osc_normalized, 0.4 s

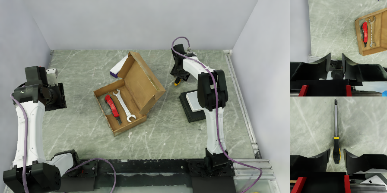R 509 -217 27, 45 -25 -86, -51 -86 -2, 48. L 218 353 215, 49 9 -87, 19 -98 1, 40. Camera -189 2 958, 52 -1 -85, -1 -100 1

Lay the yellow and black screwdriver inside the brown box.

[0.001, -0.002, -0.004, 0.000, 0.000, 0.000, -0.09, 0.000, 0.000, 0.000, 0.000, 0.000, 0.000, 0.10]
